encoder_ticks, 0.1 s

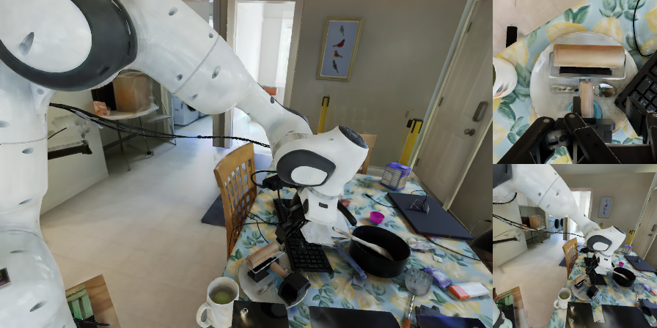R joints 9 12 -27 -119 28 120 55, 540 -96 201, -1 34 -94, 100 3 -1, 46. Camera 91 -407 655, 61 67 -41, 76 -65 6
2146,2188,1741,698,2363,3410,2675,46

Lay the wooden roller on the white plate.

2146,2197,1740,707,2353,3384,2688,46
